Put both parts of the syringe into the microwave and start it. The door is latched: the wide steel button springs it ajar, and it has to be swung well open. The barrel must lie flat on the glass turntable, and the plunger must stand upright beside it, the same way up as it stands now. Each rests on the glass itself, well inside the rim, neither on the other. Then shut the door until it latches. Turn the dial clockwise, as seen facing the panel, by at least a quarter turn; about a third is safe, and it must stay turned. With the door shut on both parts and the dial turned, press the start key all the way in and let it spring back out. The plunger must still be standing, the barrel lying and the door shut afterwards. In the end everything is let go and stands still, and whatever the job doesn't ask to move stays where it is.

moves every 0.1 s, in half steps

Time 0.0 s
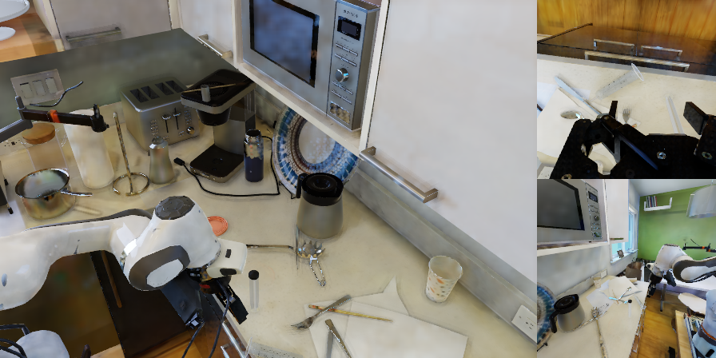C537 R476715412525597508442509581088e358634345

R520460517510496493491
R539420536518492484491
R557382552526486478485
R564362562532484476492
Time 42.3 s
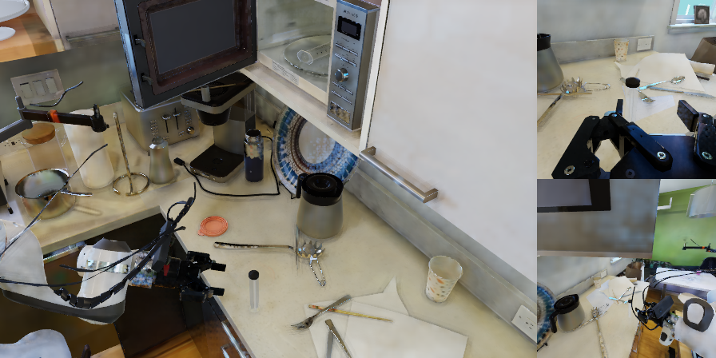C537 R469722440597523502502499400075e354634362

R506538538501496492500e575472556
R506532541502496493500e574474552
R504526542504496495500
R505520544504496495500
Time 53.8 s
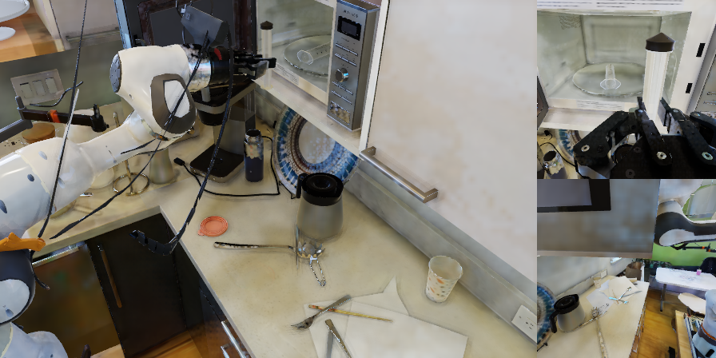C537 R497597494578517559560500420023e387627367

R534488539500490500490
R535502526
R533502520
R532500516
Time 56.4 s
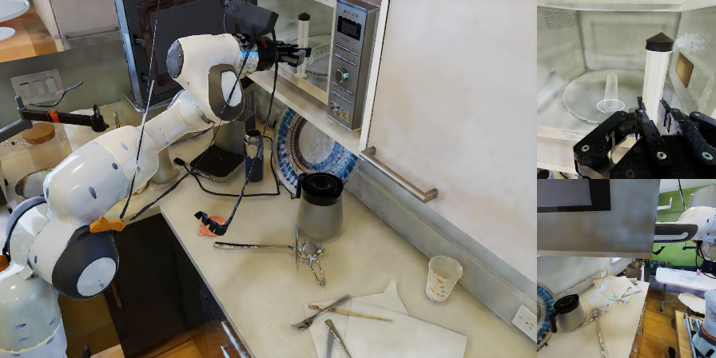C537 R519599512576519563564501423023e411634385

R584490572
R580492563
R571492554
R556492538
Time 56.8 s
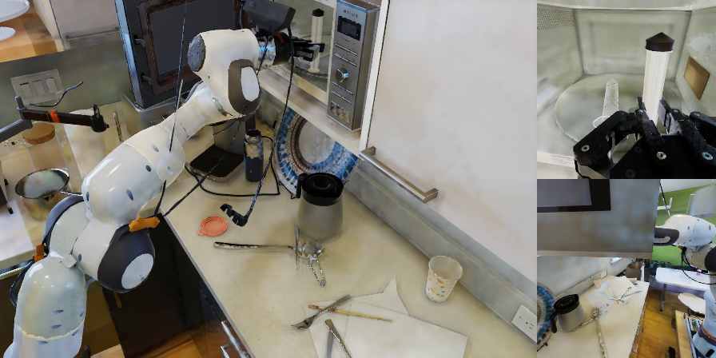C537 R527599520575519563564500423023e422642395

R548494531
R544496525
R541498522
R539500518
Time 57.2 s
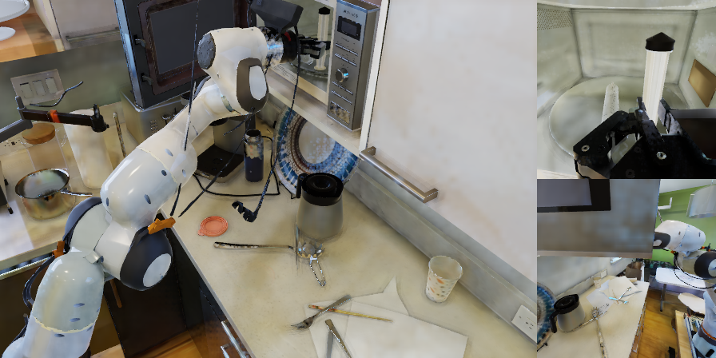C537 R531599524575519563564500423023e426647401

R535500514
R532502509
R530506507
R527506502
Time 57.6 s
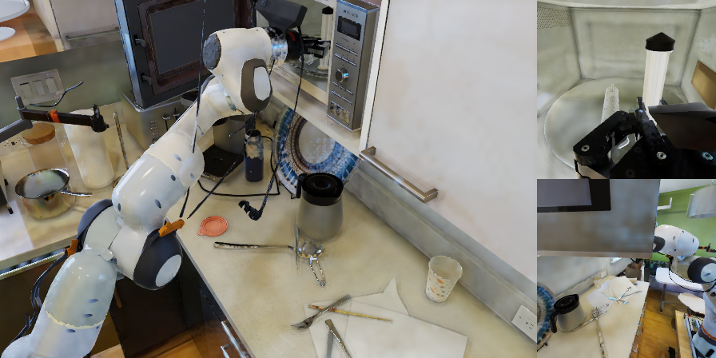C537 R534600526575518563564500423023e430653406

R523508500
R522510499
R518510497
R516510498
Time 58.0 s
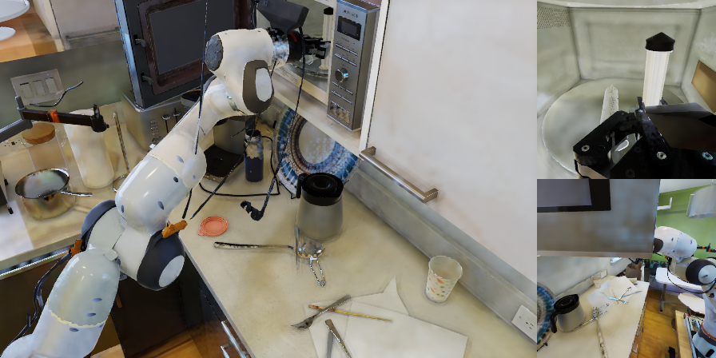C537 R534600527575518563564500423023e430655407

R516510498
R516510498
R516510498
R516510498
R516510498
R515510496
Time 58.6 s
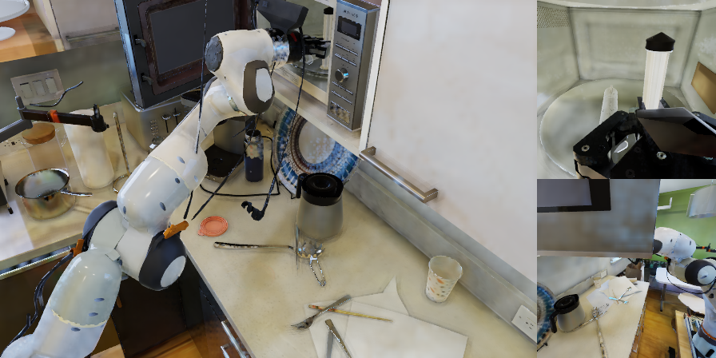C537 R535600527576517563564499423023e431656408

R512510496
R509510496
R508510497
R504510499
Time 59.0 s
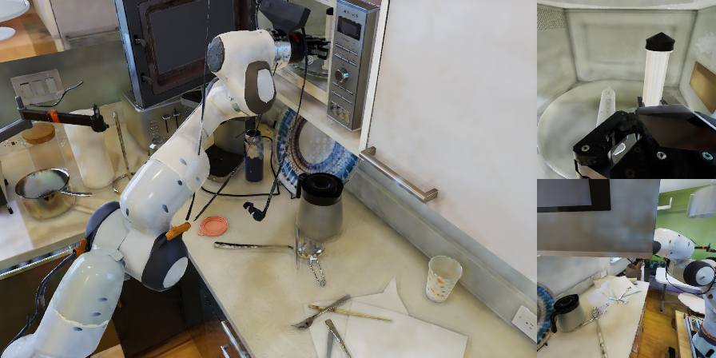C537 R536600526576516562563501423023e432657408

R503510500
R503510500
R501510502
R501510502
R501510502
R501510502
R501510502
R501510502
R501510502
R501510502498500501526
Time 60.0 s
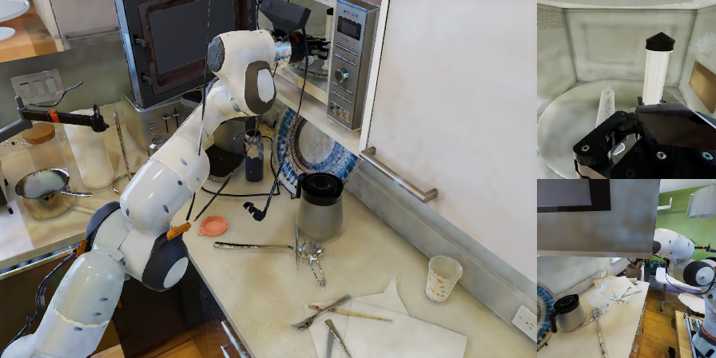C537 R536600526576517562563501422023e432657409

R501510502498500501526
R501510502498500501526
R496494501500498497517
R490478497502498496508
